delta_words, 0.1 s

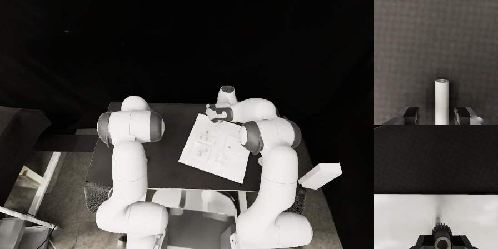R 224 1091 795, 0 100 0, 94 0 -34, 15. L -249 1125 705, 0 100 -2, 64 1 77, 35. Camera 1152, 1 82 57, 100 -1 0

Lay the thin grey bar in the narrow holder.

R left 2 down 9 away 4 tipaway 0 close 15 L left 1 down 11 away 8 tipaway 1 open 4
